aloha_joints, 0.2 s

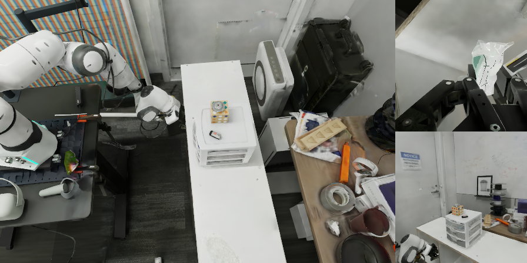R joints 52 94 -23 -84 42 201 58, 627 223 88, 64 -9 -77, 54 76 37, 32. Camera 593 -421 1263, 3 45 -89, 100 -6 0
[0.914, 1.649, -0.404, -1.461, 0.737, 3.508, 1.005, 0.36]

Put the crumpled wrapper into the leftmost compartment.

[0.922, 1.737, -0.452, -1.333, 0.759, 3.505, 1.029, 0.00]
